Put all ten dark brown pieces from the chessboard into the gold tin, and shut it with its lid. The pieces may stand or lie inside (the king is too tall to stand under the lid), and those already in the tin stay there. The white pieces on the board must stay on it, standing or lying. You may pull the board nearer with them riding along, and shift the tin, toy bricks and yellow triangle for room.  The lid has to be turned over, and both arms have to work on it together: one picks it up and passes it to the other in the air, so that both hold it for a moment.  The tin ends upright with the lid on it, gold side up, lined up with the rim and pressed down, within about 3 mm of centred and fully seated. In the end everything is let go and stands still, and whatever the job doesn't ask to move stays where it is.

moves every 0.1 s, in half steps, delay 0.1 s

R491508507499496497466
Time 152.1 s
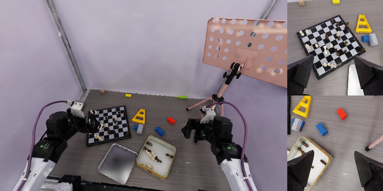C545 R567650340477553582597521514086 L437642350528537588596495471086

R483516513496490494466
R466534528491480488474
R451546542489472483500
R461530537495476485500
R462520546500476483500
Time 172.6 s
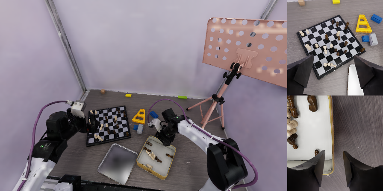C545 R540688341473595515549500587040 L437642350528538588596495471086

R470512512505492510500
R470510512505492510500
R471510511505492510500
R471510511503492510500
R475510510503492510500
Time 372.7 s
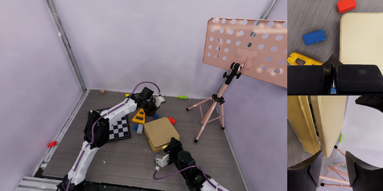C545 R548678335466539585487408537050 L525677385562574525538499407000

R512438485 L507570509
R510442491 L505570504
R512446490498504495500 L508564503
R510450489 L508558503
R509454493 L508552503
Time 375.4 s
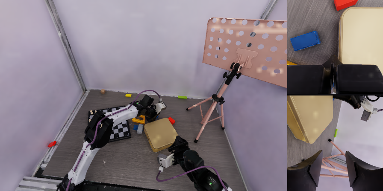C545 R551662330468540586486408537050 L527690383564573525537500407000

L498400499
L507414469
L515438437
L518468411
L521492401
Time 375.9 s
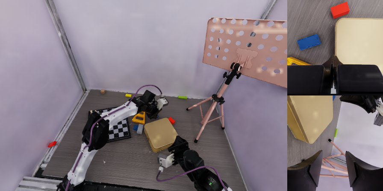C545 R551662330468540586486408537050 L529677378565572525536500407000

L523502413
L521502431
L516494463503492497500
L514504480506492496500
L510514491506492496500
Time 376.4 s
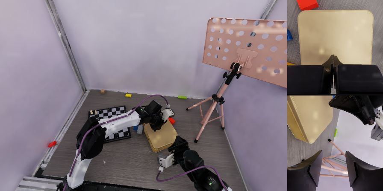C545 R551662330468540586486408537050 L534678359563575521534498406000

L508526490505494498500
L510522491503496497500
L511516500506496496500
L507510511506496496500
L503510516506496496500
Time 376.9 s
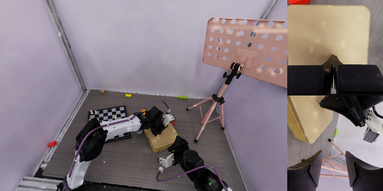C545 R551662330468540586486408537050 L535684355562575522535498406000

L501508515506498496500
L500510513505498498500
L498514512
L496518511
L494518511
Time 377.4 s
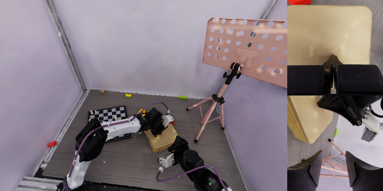C545 R551662330468540586486408537050 L535685355564573524536499407000

L492518510
L492518510
L491518507
L491518507
L491518507
L491518507
L491518507
L492516505
L493516502
L496516499
L496516499
L496516499
L496516499
L496516499
L496514499
L496514499
L496514499
L496514499
L496498499
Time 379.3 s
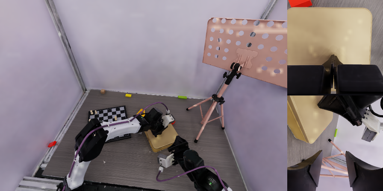C545 R551662330468540586486408537050 L535685356565572525536500407000

L496482499
L490446503497500503540
L485410505497500503540
L472376519498502499540
L462346535502502494540
L466366530503502491540
L461364526502506488532
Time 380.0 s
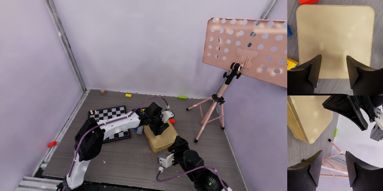C545 R551662330468540586486408537050 L531677359559577524537501407065

L460358517503510486510
L470354512504512484500
L477354515507510481500
L487380502507508481500
L496404488504508482500
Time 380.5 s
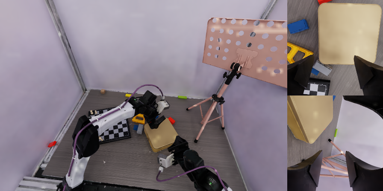C545 R551662330468540586486408537050 L523667366558578523537500407085

L503412486504508482500
L506410489507506481500
L509408493508506479500
L510408495510506478500
L510410497510504478500
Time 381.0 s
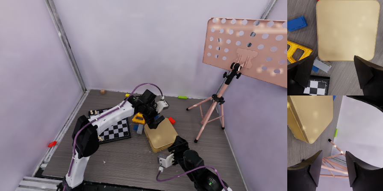C545 R551662330468540586486408537050 L522666364558579520535498406085

L507426498508502484500
L504454501506502489500
L503492503
L497524501
L497530501496498505500
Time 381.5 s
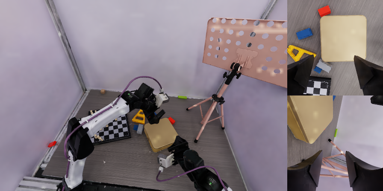C545 R551662330468540586486408537050 L524652364567571524533500406085

L497530501496498505500
L500530500496498505500
L501522503
L502514505
L502512505
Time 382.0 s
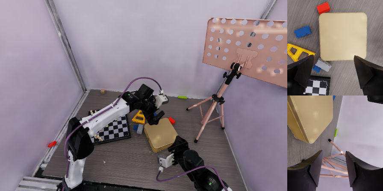C545 R551662330468540586486408537050 L523654363565572522533499406085

L502512505
L502510505
L503508503
L501504503
hold
hold
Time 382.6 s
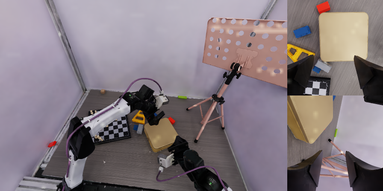C545 R551662330468540586486408537050 L523655364565573522533499406085

hold
hold
hold
hold
hold
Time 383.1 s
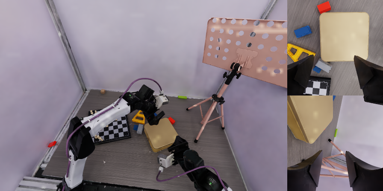C545 R551662330468540586486408537050 L523655364565573523534500406085

hold
hold
hold
hold
hold
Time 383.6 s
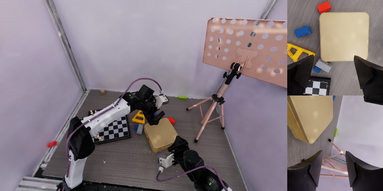C545 R551662330468540586486408537050 L523655364565573523534499406085

hold
hold
hold
hold
hold
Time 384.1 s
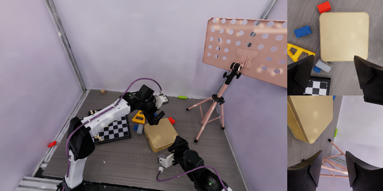C545 R551662330468540586486408537050 L523655364565573523534499406085

done
